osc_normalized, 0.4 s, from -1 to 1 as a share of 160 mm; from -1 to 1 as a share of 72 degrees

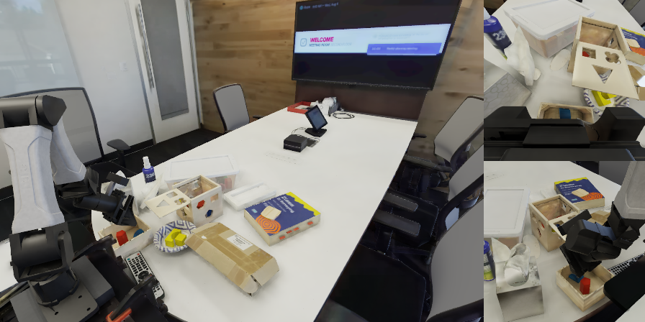R 249 233 79, 73 -5 -68, 3 -99 11, 51. Camera -10 -493 640, 70 56 -45, 62 -79 -2

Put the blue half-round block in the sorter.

[0.068, -0.017, -0.200, -0.011, 0.003, -0.015, -0.35]
